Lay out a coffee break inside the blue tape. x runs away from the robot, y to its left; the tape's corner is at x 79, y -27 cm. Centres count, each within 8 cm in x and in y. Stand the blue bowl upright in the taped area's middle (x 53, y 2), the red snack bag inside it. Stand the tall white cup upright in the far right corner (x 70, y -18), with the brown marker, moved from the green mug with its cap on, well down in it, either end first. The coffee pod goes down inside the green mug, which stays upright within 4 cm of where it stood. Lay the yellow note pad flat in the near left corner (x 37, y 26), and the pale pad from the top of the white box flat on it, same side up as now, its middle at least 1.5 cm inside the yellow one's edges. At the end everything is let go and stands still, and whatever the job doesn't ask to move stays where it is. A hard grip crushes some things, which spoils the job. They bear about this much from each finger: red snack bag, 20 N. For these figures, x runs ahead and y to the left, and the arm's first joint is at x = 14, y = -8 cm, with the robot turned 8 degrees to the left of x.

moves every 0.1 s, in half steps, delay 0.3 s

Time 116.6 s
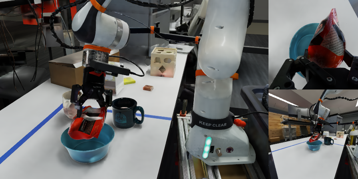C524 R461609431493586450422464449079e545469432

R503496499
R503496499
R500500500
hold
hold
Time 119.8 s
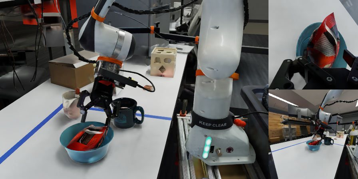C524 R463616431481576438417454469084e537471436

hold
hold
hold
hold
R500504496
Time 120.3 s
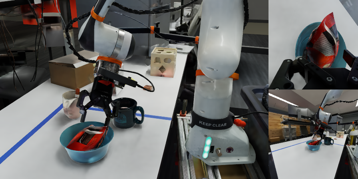C524 R463616431481576438417454469084e537471436

R499508493501504498500
R499510488501506498500
R501514489501508498500
R503516490503508499500
R504518491505508498500
R506520492505508498500
R507520490505506498500
R507520490505506498500
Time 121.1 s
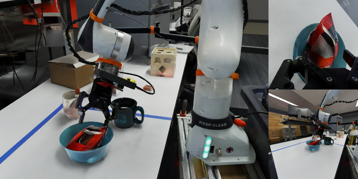C524 R462617429479575437416453473084e536471436

R509520491507504499500
R509520491507502499500
R509518491507500499500
R509518491507500499500
R508520493506500501500
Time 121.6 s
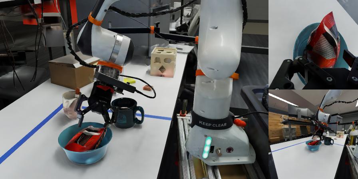C524 R461619427476575438414454477084e534472436

R506520492506500501500
R505520494507500499500
R506518496507498499500
R507514499507498499500
R505510503506498501500
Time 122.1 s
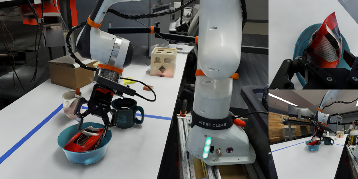C524 R461621425476574438414454478084e532472436

R505508504506500501500
R505508504506500501500
R505508504507500499500
R505506503506500501500
R506504501
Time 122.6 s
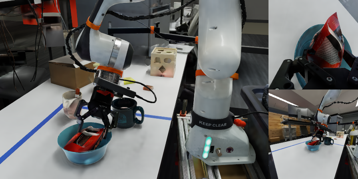C524 R461622425476575438414454478084e531473436

R506502501
R509502500
R507500499
R506500501
R506500501
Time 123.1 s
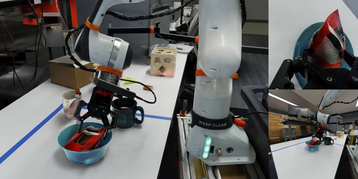C524 R461623425476576440414455477084e531473436

R504500500
R504498500
hold
hold
hold
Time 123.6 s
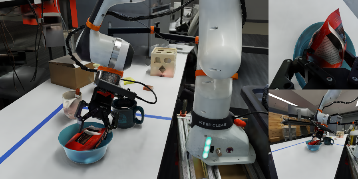C524 R461623425476576440414454476084e532473435

hold
hold
hold
hold
hold
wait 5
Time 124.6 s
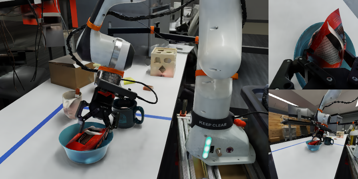C524 R462623425476576440414454477084e532473435

hold
hold
hold
hold
hold
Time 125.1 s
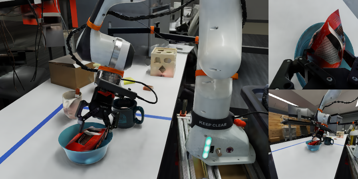C524 R462623425476576440414454477084e532473435

hold
R499500497499498497500
R500498496497498496500
R499498493496500494500
R498496490495500493500
R497496488495500493500
R495494487492500494500
R494494484492500494500
R494492484492500494500
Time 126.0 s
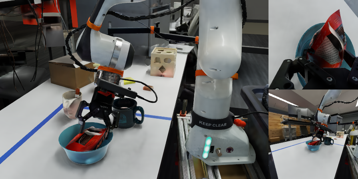C524 R462623425478577440414456475084e532473435

R493492483492500494500
R490492484492500494500
R491494487492500494500
R490494489494502495500
R489496490493502497500
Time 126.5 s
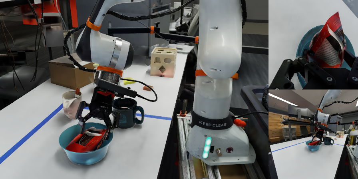C524 R463623424480577439413458475084e532473435

R489496490495502497500
R489496490495502497500
R489498495
R493500497
R495502497
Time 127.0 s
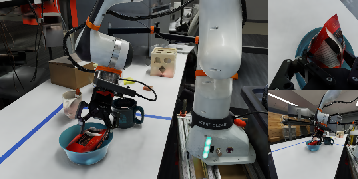C524 R463622423481576438412458476084e532473435

hold
hold
hold
hold
hold
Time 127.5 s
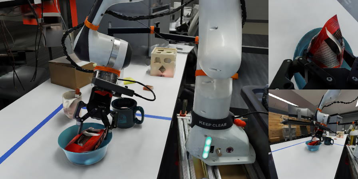C524 R462622422481575437412459477084e531473435

hold
R500498500
R498498499
R498498499500500500492
R498498499500500500492
R498498499500500500494
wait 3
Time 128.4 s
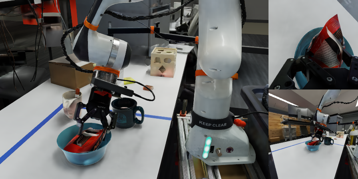C524 R461622422481575437412459477076e531473436

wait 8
R500500500500500500506
R500500500500500500506
hold
R501500503
hold
hold
hold
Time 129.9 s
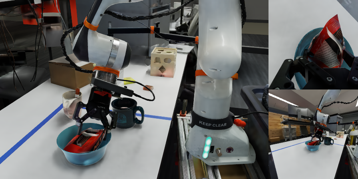C524 R461622422482575436412459477082e531473436

hold
hold
hold
R499498502500500500493
R499498502500500500493
R499498502500500500495
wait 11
R500486500
R500470500
R500458500
R501450498
